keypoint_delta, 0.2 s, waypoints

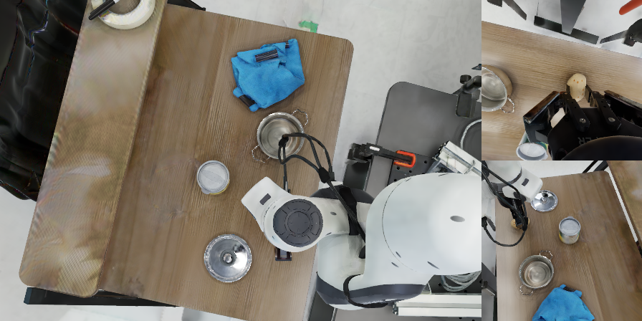R 80 1152 15, 0 100 0, 2 0 -100, 29. Camera 1175, 0 99 13, 100 0 0

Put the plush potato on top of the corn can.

R503449503501501471500501528
